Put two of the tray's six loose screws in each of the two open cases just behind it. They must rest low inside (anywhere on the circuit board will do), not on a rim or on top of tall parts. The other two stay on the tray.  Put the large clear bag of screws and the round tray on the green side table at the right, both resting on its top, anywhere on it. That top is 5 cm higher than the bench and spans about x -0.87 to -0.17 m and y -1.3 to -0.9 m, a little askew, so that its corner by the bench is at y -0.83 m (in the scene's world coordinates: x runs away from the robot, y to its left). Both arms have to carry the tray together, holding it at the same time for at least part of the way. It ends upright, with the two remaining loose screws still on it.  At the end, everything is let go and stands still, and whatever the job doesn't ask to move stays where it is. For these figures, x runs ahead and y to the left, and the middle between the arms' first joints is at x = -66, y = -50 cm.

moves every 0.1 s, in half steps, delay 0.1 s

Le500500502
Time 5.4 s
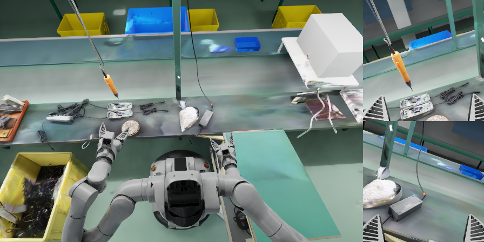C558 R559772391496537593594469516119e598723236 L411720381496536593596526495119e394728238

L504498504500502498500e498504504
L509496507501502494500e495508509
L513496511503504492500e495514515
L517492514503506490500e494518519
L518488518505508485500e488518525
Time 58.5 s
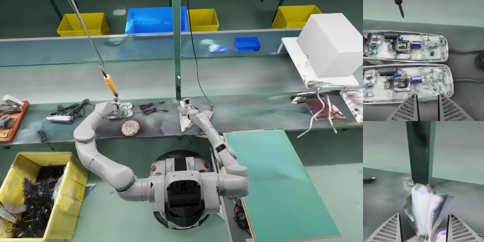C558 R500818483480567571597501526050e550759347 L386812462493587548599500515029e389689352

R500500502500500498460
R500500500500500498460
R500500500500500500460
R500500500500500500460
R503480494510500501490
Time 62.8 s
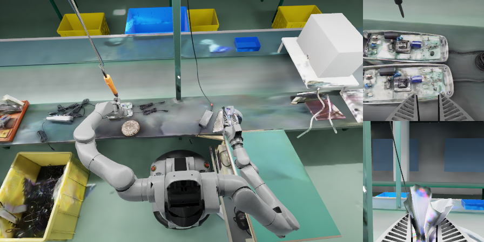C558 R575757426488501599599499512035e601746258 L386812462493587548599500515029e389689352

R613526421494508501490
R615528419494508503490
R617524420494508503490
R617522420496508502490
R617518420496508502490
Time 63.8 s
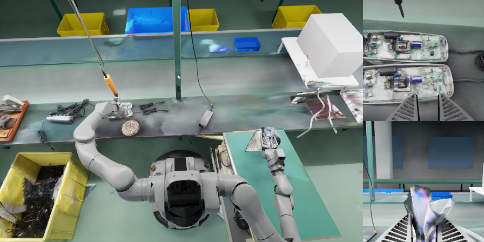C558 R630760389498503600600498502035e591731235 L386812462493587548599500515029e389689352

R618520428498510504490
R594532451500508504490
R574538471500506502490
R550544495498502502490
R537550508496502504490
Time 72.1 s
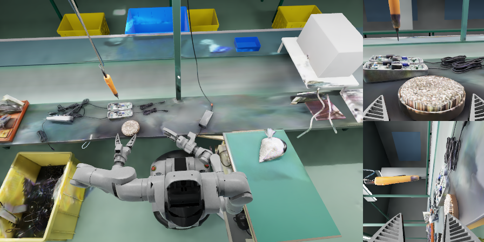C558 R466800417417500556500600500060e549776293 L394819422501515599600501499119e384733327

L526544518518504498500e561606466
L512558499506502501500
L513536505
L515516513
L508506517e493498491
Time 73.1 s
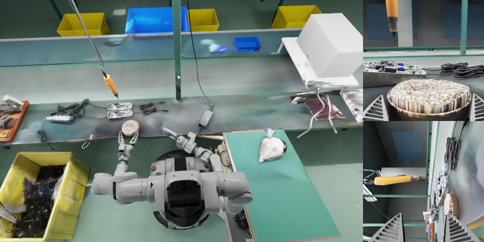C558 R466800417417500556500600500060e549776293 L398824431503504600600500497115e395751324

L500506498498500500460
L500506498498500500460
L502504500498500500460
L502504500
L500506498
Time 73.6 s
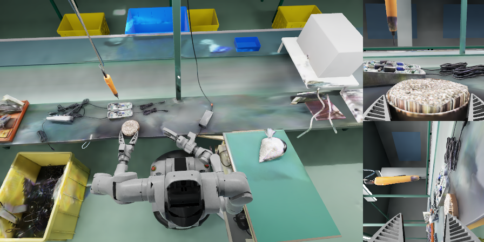C558 R466800417417500556500600500060e549776293 L397824431503504600600499497115e394751324

L500506498
L500504500
L500504500
L500504500
L500504500
L500504500
L500504500
L500504500
L500504500
L502504500
L500504500
L504492500
L506478499
L512454499
L518432502504504500490
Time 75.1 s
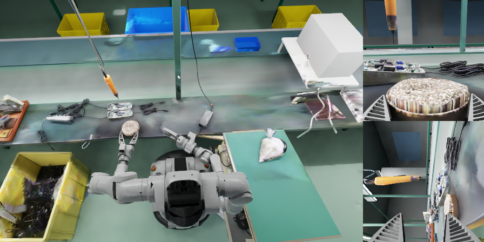C558 R466800417417500556500600500060e549776293 L399823429503507600600500497115e390746323

L527426505504508500490e452448481
L538434502504512500490e455452476
L559456488502520500490
L577464488500526500490
L590456495502530498490
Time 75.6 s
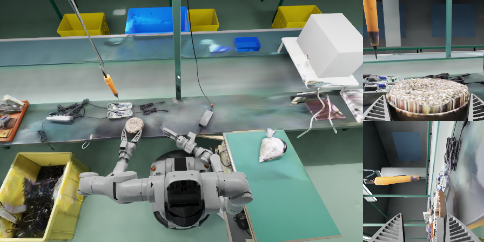C558 R466800417417500556500600500060e549776293 L412811429517507598599500483115e382736321

L590452497504530498490
L590454497504528500490
L588456497504528500490
L574460499504524498490
L560464500504520498490
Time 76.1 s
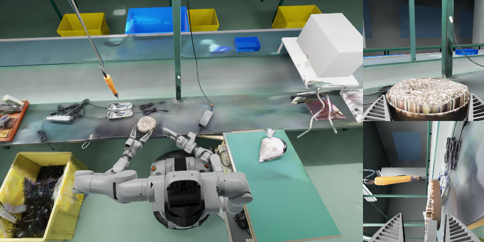C558 R466800417417500556500600500060e549776293 L433804427540506591592500460115e379730322

L542472502504514500490
L528476503504508500490
L518480502
L512482499
L508486499
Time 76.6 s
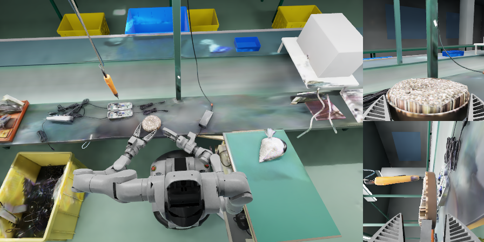C558 R466800417417500556500600500060e549776293 L439802427545506589589500455115e378728323

L508486499
L508486499
L508486499
L506488501
L504490502
L502492500
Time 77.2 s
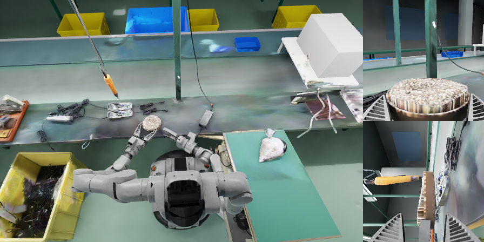C558 R466800417417500556500600500060e549776293 L439801427546505589589500454115e378728323

L502496500
hold
hold
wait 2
R489502509500500500495
R477502516500500500495
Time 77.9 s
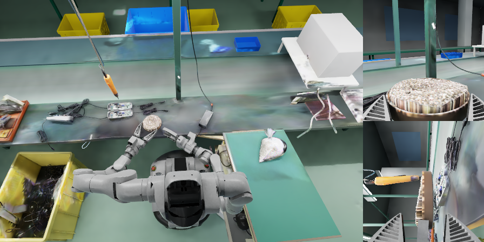C558 R466800418417500556500600500057e548776295 L440800427546505588589500454115e378728323

R459502528500500500495
R445502537500500500495
R450500539
R457498534
R466498525
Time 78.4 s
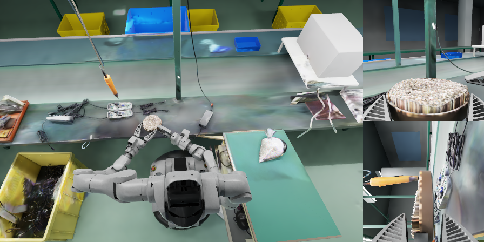C558 R454801425417500556499600500050e542775301 L440800427546505588589500454115e378728323

R474498521
R485500511500500498495
R494500505500500498495
R500500500502500500495
R500500500502500500495
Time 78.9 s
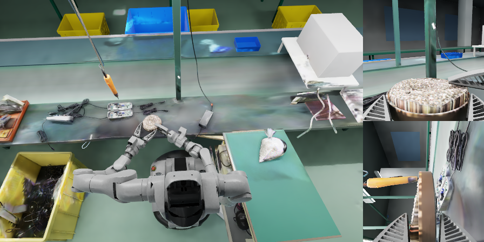C558 R451800428417499556499600500044e540774305 L440800427546505588589500454115e378728323

R500504500500500498495
R500502500500500500495
R500498500500500500495
R500500500500500500495
R500500500500500500495
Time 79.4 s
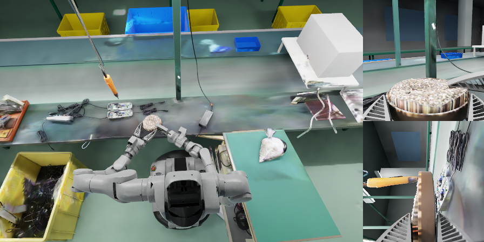C558 R451801428417500556500600500033e540774305 L440800427546504588589500454115e378728323

R500500500500500500495
R500498500500500500495
R500498500500500500495
R500498500500500500495
R500498500500500500508
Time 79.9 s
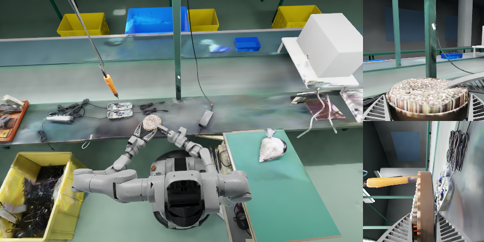C558 R451801428417500556500600500032e540774305 L440800427546504588589500454115e378728323

hold
hold
hold
R514498499 L514500501498502500490
R526498499500504502500 L526498501498504500490
R548496499500508502500 L549496503500508500490
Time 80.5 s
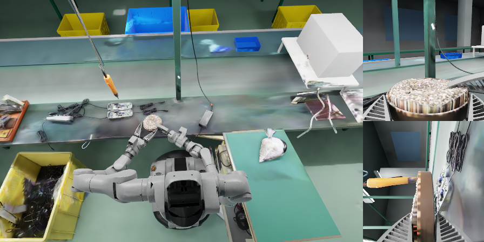C558 R453800428418500557500600500032e541774303 L442799427547505588588500453115e379728323

R564494500500510500500 L563494504500510500490
R583492502500512500500 L583494508500512500490
R595492501500514500500 L595492509500514500490
R602492500500516500500 L603492508500516500490
R602490500500516500500 L605492508500516500490
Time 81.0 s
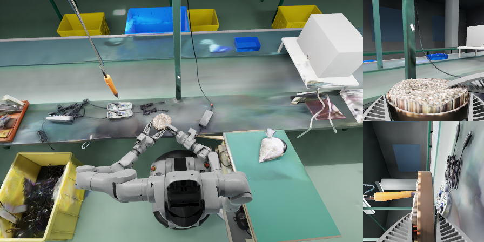C558 R474798428424500565500600500032e546775295 L463797429557504582582500443115e381729328

R602492498500516500500 L605492506500516500490
R602490496500516500500 L605492504500516500490
R604490494500516502500 L605492502498516502490
R604490492500516502500 L604490500498516502490
R602490490500516500500 L604490498500516500490
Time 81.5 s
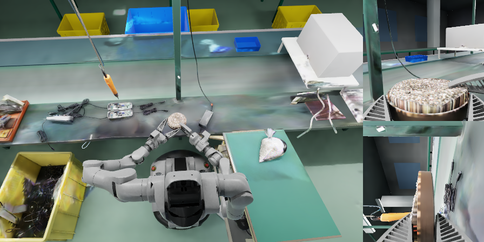C558 R500796427434500575500600500032e552775285 L489795429568505573573500432114e387732336

R601490488500516500500 L604492498500516500490
R601492486500514500500 L606492494500516502490
R601492484500514500500 L606492494500516502490
R601492480500516500500 L604492490500514500490
R600494476500516500500 L603494484500514500490
